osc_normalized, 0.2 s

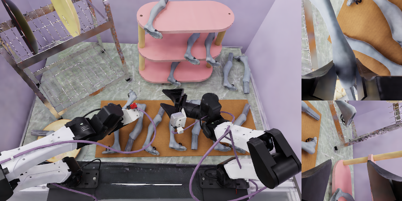R 277 -55 189, 28 96 -7, 38 -5 92, 65. L 216 151 136, 69 -27 -68, -70 -50 -51, 31. Camera -184 19 944, 52 -2 -86, 0 -100 3

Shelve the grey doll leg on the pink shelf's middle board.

[-0.061, 0.067, -0.002, -0.006, -0.024, 0.114, -0.50, 0.018, 0.050, -0.010, 0.138, -0.069, -0.165, 1.00]
